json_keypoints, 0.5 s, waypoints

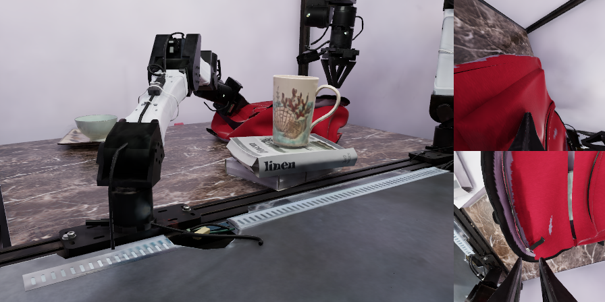R 237 -243 173, 3 8 -100, 94 -35 0, 27. L 484 -123 99, 18 -93 -33, -33 -38 87, 0. Camera -552 563 269, 83 -49 -25, -51 -86 -1
{"right": {"points": [233.8, -253.0, 292.2, 215.2, -235.0, 172.7, 259.5, -251.8, 172.7]}, "left": {"points": [462.4, -11.8, 139.5, 480.4, -126.6, 108.1, 487.0, -119.1, 90.8]}}

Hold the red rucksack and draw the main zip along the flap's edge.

{"right": {"points": [237.6, -253.8, 285.4, 234.7, -224.1, 166.7, 266.4, -260.4, 166.6]}, "left": {"points": [459.2, -12.0, 127.4, 473.2, -126.7, 93.6, 479.3, -119.1, 76.2]}}
